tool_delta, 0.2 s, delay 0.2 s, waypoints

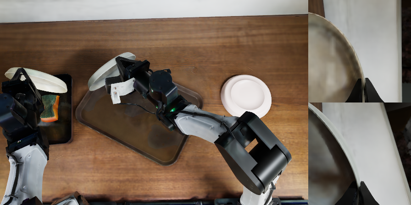R -115 653 398, -68 0 73, 18 -97 17, 4. L -389 637 354, -31 16 94, 3 -98 18, 4. Camera 890, -2 93 38, 100 2 0

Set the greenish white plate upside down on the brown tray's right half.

R526439528482510472496 L496496498499496500496
